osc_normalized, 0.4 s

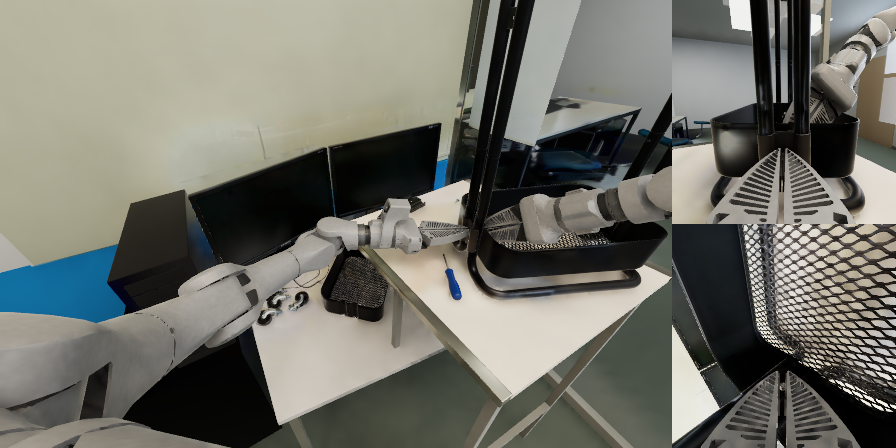R 646 -177 106, 49 60 -63, -70 -15 -69, 8. L 641 -130 105, 22 -97 -7, -98 -22 0, 3. Base. Head 13 36. Camera 46 35 548, 79 22 -58, 20 -98 -9

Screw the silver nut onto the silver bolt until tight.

[-0.005, 0.006, 0.000, -0.028, 0.109, -0.002, 0.98, 0.000, 0.000, 0.000, 0.000, 0.000, 0.000, 0.95, 0.000, 0.000, 0.000, 0.000, 0.000]
